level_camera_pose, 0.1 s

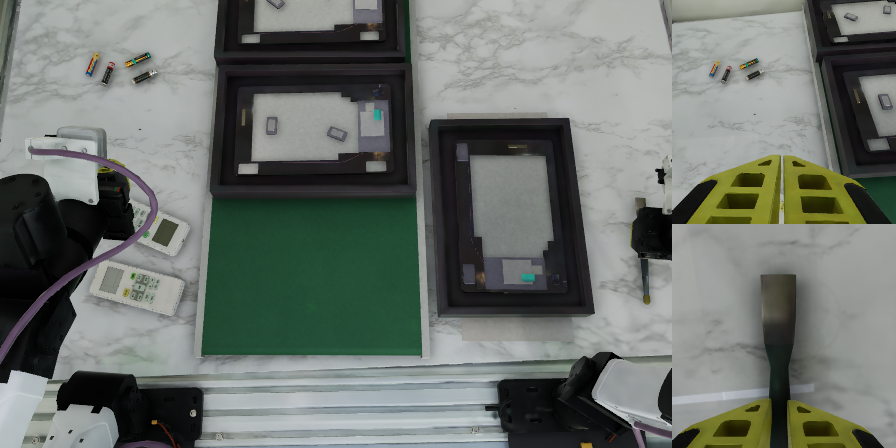R 430 830 238, 1 97 24, 100 1 -8, 8. L -287 644 277, 5 51 86, 100 4 -8, 0. Camera 856, -2 95 30, 100 3 0
R607708310501597524600501492008 L428661319505551586600504492000

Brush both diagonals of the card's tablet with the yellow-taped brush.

R608709309501597524600501491000
